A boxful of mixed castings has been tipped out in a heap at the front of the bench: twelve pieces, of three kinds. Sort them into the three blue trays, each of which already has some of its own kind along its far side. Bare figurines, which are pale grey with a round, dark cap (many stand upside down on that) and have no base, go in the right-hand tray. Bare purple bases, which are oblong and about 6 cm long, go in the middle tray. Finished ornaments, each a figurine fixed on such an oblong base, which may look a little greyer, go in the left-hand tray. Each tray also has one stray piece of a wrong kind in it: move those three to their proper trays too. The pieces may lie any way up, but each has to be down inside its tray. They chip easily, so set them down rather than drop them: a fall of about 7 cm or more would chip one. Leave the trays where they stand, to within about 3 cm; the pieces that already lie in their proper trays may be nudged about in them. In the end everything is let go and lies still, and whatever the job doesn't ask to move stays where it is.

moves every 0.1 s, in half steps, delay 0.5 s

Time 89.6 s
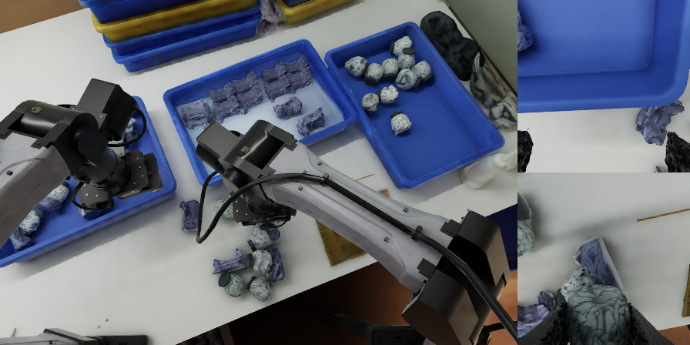C569 R503657289506600494599495515037 L439650294500600497593501537085

R571452538509486511500 L572484474498492500500
R556452532511490510500 L560486478
R558452532511490510500 L557488480498494502500
R560452531511488510500 L562488478498492502500
R574452537511488510500 L576488476498494502500
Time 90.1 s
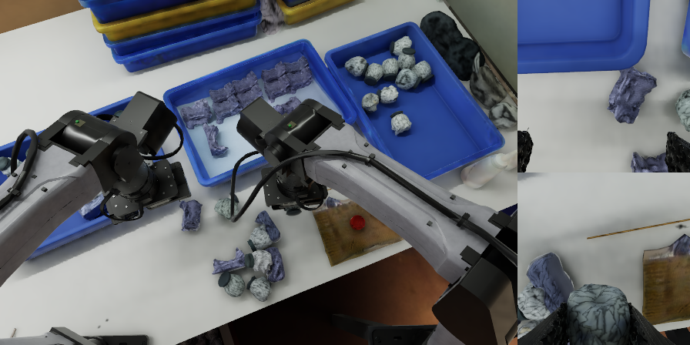C569 R516655295505600494598496519037 L452650289500600497592501540085

R560454533511492510500 L558490478
R560454531511490510500 L555490480497494504500
R562454531511486508500 L560490478497492504500
R574454535511486508500 L576488476497494504500
R559454527511490508500 L556490476
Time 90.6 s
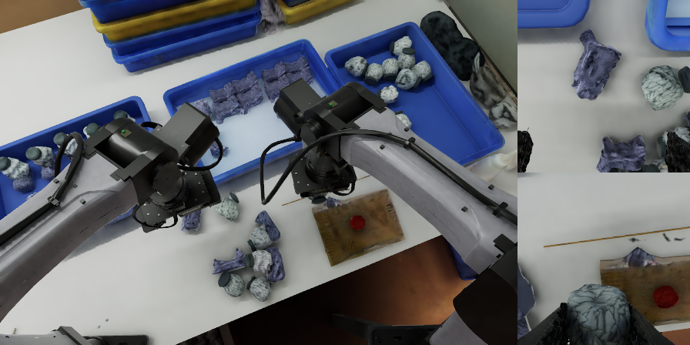C569 R529654302504600494598497522037 L467650286501600498592500540085

R548454521511490508500 L550494475495496503500
R534452515511490508500 L546498476495494503500
R530452514511490508500 L551500479495494503500
R532452515511492508500 L550500477495496503500
R527452512511494508500 L535498479497498504500
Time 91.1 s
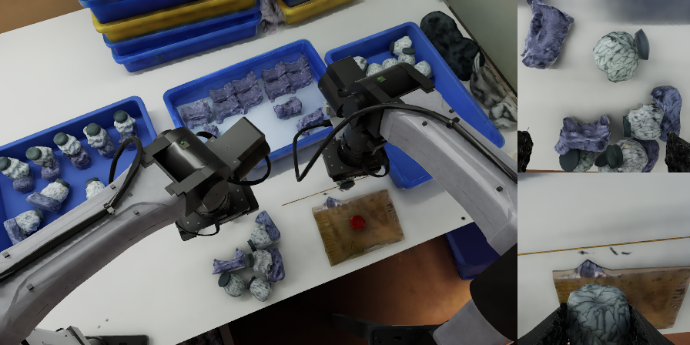C569 R541654308503600494597498524037 L481650283501600498591500541085

R515452508511496506500 L525498483497496504500
R505452505511496506500 L518498484497498504500
R501452504511498506500 L518500486
R501452504511498506500 L518500486
R501452504511498506500 L518500488
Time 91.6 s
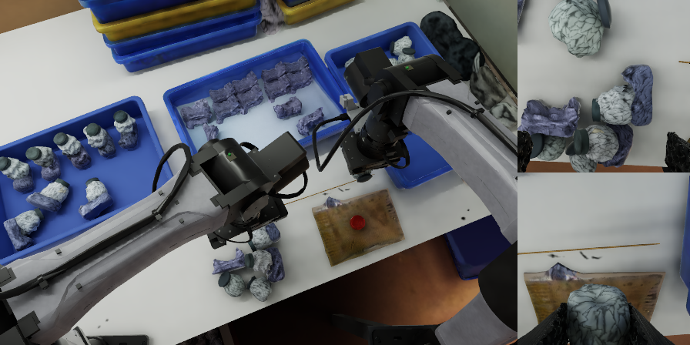C569 R549654311503600493596499528037 L492651281501600498590500543085

R501452504511498506500 L518498488
R502454502511500506500 L518498488
R502464500509500505500 L516498490
R502480498 L509496491
L507494493
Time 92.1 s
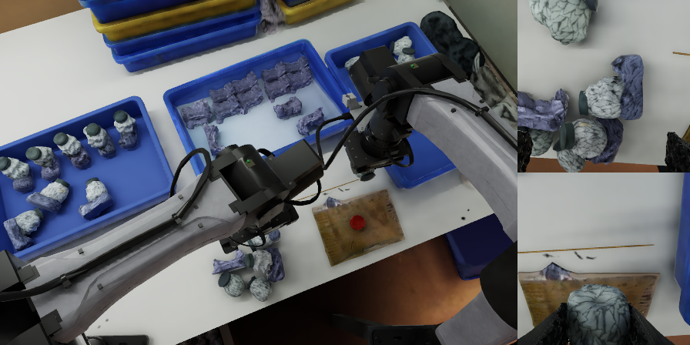C569 R549654311503600494596499529037 L495653279501600498590500544085

R498506500 L505492495
R498508500 L505492495
R498508502 L505492495
R498508502 L501494492
R498508502 L497498492
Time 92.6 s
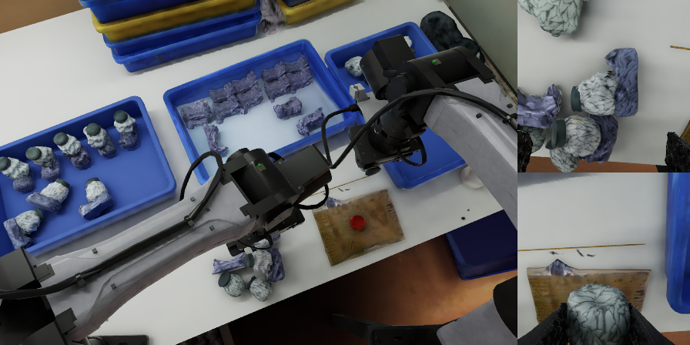C569 R549647312501600500596499529037 L497654279500600497590501544085

R498506502 L493500493
R498506502 L494500497
R498506502
R498506502
R498506502
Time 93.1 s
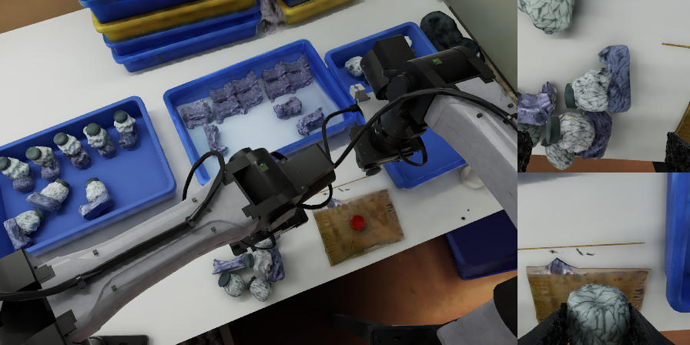C569 R550647312501600500596499529037 L499653279501600498590500544085

R498506502
R498506502
R498506502
hold
hold
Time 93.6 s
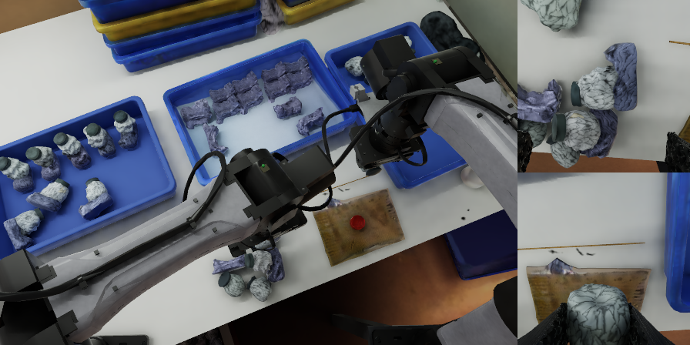C569 R550647312501600500596499529037 L498653278500600497590502543085

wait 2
R523502511 L502526502
R547504523500496500500 L504552503
R572506534 L506572503
R581504542500492500500 L506584503
R581500544502488500500 L509582507
R554496532502486500500 L511558508
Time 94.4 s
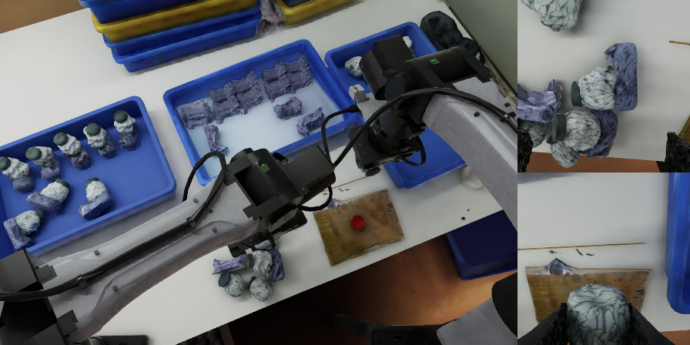C569 R550647312501600499596499529037 L498653278500600497590502543085

R553496528502484500500 L511544508503500494500
R559498528502484500500 L511536508503500494500
R572500534500486500500 L505540505
R561500525500490500500 L502538500
R557510522498488500500 L500538498
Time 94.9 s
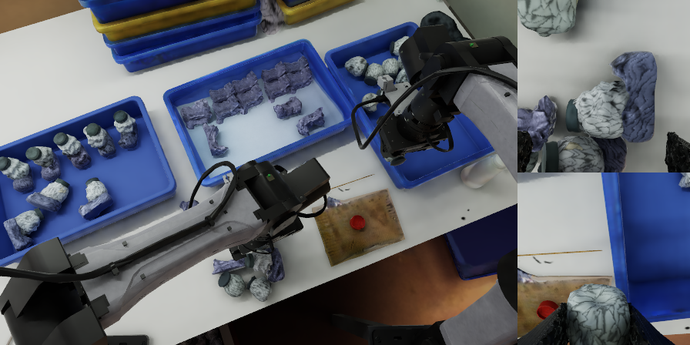C569 R566649319501600498596500528037 L497665277497600495590505543085

R554522518498486500500 L502538500
R563530527498486500500 L500542500
R553552522500488500500 L500536500502500498494
R536568519502488498500 L500526500502500498494
R516578512504486499500 L502516500502500498489
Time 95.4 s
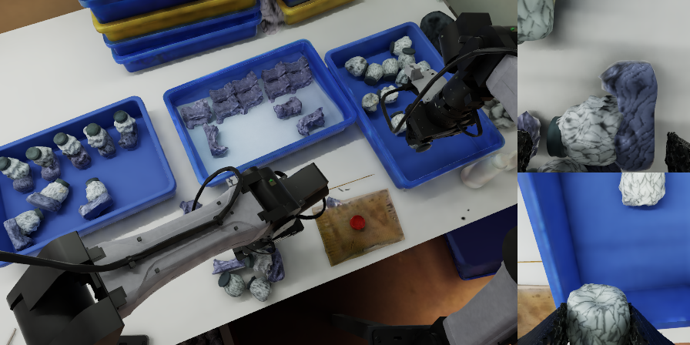C569 R577650325500600500595500532037 L499669278499600496590503543085

R505588505500488500500 L500514500502500498489
R503592507500490500500 L498514500500500500489
R499576508502492498500 L498514500500500500489
R499558506504494499500 L498510500500500500489
R497534506 L498510498500500500489
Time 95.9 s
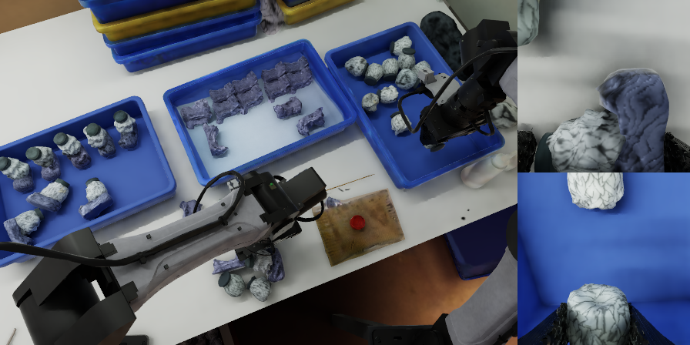C569 R587660329501600499593500537037 L499673278499600496590503543077

R499518504 L498510500500500500494
R498512500500498500520 L495488505500500500494
R497510493498498500520 L492464511500500500494
R497510490496498499513 L492436517500500500504
R497510490 L488408525
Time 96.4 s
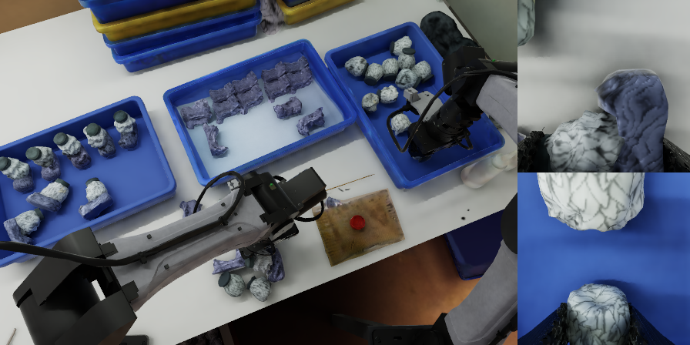C569 R587673329501600499592500540037 L499674278499600496590502543067

R497510490 L491416521
R499482492496496499500 L482398512500510500500
R501452496 L472378500498520502500
R499422496498494500500 L451378507500524500500
R496396497500494500500 L429392514500524498500
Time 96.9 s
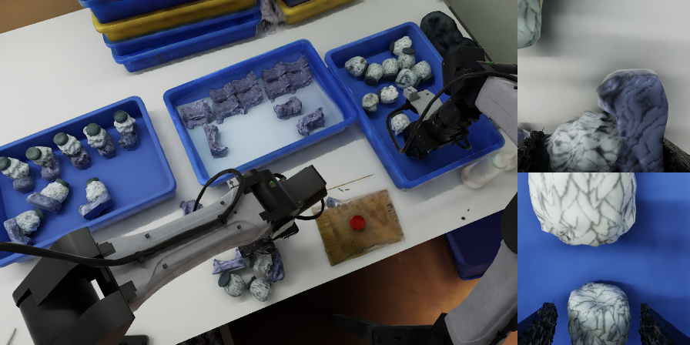C569 R587673330501600501592499540055 L499671279499600496590503544067

R495382493500492500500 L405412515500524500500
R496402487 L424434505500520502500
R471412476500494500518 L423454503498522502500
R448420466500494500518 L419468505498524502500
R428412464502492500510 L406472509498526500500
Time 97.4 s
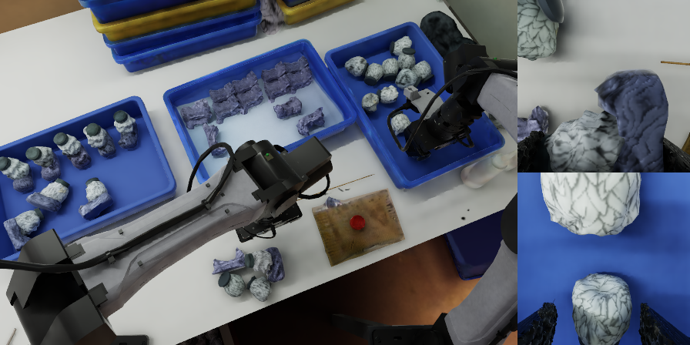C569 R587669330501600499591500542055 L496656284500600497593502538067

R443420472 L424466511502520498500
R442434470 L430462512505522497500
R436450467504502501500 L429464514505524495500
R422456463 L417468517505526497500
R436460465 L431468516505520495500
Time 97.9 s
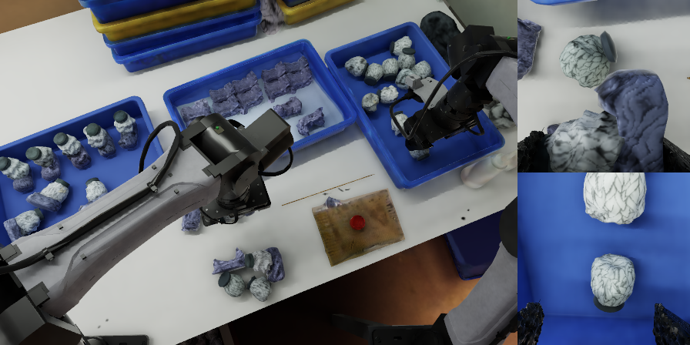C569 R581660329501600497588501548073 L481652289497600494595505529067

R436462467504502501500 L435468517507522495500
R436464467506504501500 L433470517507526495500
R424464463506504501500 L420470521507526495500
R439464471506504501500 L437470519507520495500
R437462475508504501500 L436470521509522495500
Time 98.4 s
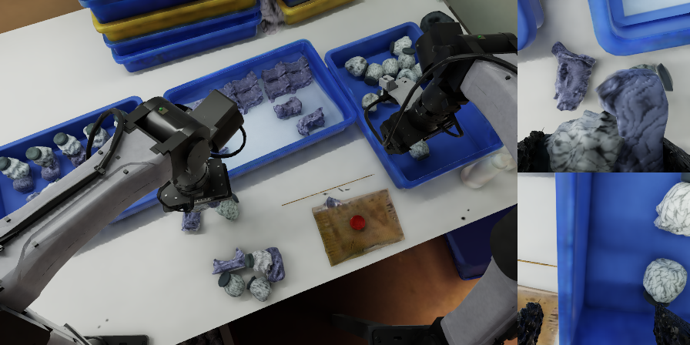C569 R567656325501600497585501553073 L466651293497600493597505522067

R435464473508504501500 L435470519509526495500
R426464469508504503500 L422470523509528495500
R441464473508504503500 L437470519509522495500
R439464475508504503500 L437470519511524495500
R435464475508504503500 L435470519510526497500
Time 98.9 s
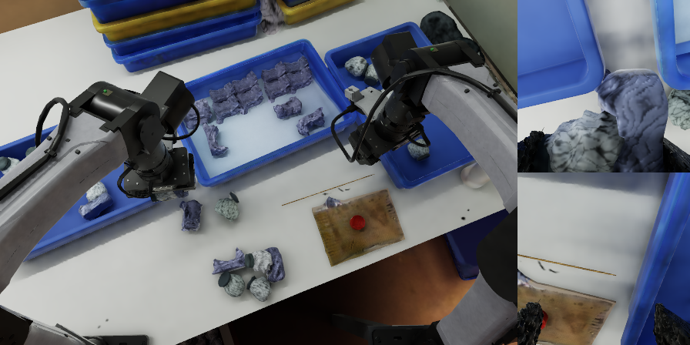C569 R553656320502600496583501556073 L453651298497600492599504514067

R423464471508504503500 L424470526510528497500
R439464477508504503500 L436470521510522497500
R436464481508504503500 L451470519510520497500
R434464485509504505500 L461470521510520497500
R422464483507504505500 L458470524510520497500
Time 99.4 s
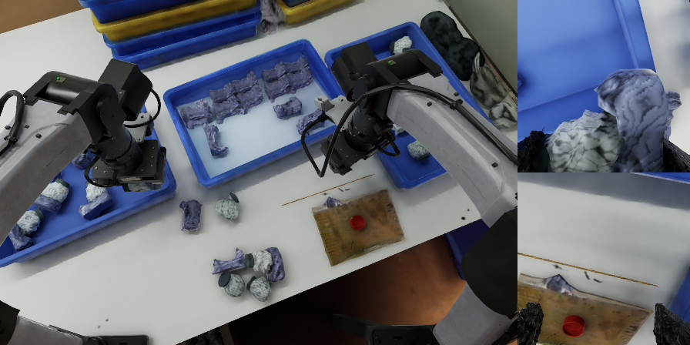C569 R541656315502600496582501557073 L440651302497600492600503503067

R436472483506504503500 L464470523510516499500
R434478481502504502500 L477472519510512499500
R435486477500504500500 L494476511508510499500
R425486475 L497478510506508499500
R443484478 L499478510506506501500
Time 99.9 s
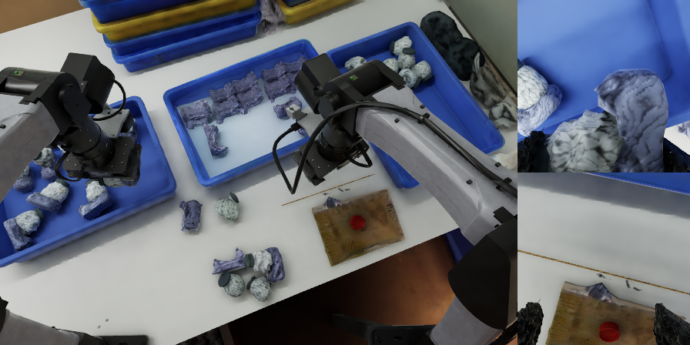C569 R528654311501600498580500560073 L429651304498600492600502496067

R441482473498502498500 L499478510506504501500
R439484473 L497482506
R427484472498502498500 L498488500
R445486474 L497492495
R448488470 L499492496
